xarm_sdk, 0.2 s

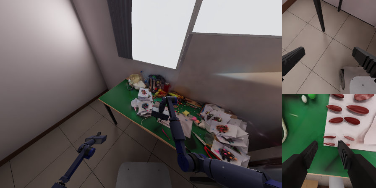R 566 -148 27, 0 0 -100, -36 -93 0, 35. L 463 437 -138, 56 1 -83, 1 -100 0, 82. Base. Camera 176 0 746, 72 3 -69, 2 -100 -2
right.set_servo_cartesian([566.2, -147.9, 27.4, 180.0, 0.2, -21.4])
right.set_gripper_position(361)
left.set_servo_cartesian([462.9, 436.8, -138.3, 179.8, -34.3, 0.9])
left.set_gripper_position(850)
base.move(0.0, 0.0, 0.0)

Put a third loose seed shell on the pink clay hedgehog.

right.set_servo_cartesian([567.7, -150.2, 26.1, 179.9, 0.2, -21.4])
right.set_gripper_position(362)
left.set_servo_cartesian([462.9, 436.8, -138.3, 179.8, -34.4, 0.8])
